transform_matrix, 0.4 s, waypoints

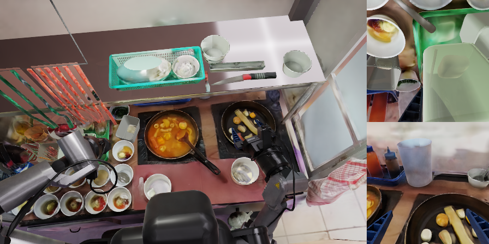R 434 -312 148, 91 27 -31, 27 -96 -5, 101. L 418 272 170, 44 13 -89, -1 99 14, 9. Camera 49 -47 1089, 41 -2 -91, -9 -100 -2
right matrix: 0.307 0.268 0.913 0.434 0.037 -0.962 0.270 -0.312 0.951 -0.049 -0.305 0.148; gripper: 0.101
left matrix: -0.897 -0.007 0.442 0.418 0.056 0.990 0.130 0.272 -0.439 0.142 -0.887 0.170; gripper: 0.009

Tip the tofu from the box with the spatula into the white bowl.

left matrix: -0.894 -0.005 0.448 0.418 0.058 0.990 0.126 0.269 -0.445 0.138 -0.885 0.172; gripper: 0.002
